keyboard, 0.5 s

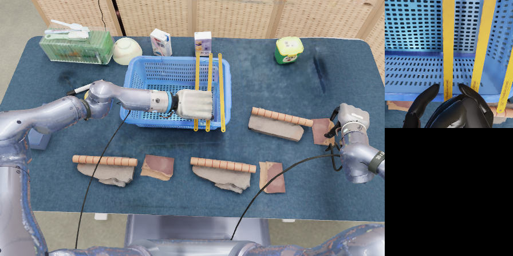R 433 779 401, -45 86 22, 45 0 89, 60, tips -34 89 122, -50 136 136, -46 76 90, -56 72 72, -63 75 50. L 1 720 411, 0 100 -9, 100 0 -2, 27, tips 22 95 112, 46 118 134, 39 78 83, 46 78 64, 56 80 46. Camera 826, -1 89 46, 100 2 0

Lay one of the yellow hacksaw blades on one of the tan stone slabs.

R> x2 L> f1 x27 thumb -3 3 -6 index -1 -8 -3
